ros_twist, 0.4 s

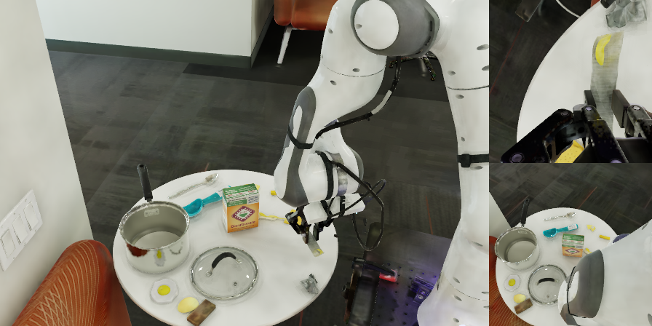R 334 -205 83, -2 -2 -100, 79 61 -2, 24. Camera 188 701 973, 27 -76 -59, -94 -33 0

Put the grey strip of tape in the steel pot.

twist: {linear: {x: 0.239, y: 0.110, z: 0.059}, angular: {x: 0.01, y: 0.00, z: 0.06}}
gripper: {position: 0.000}
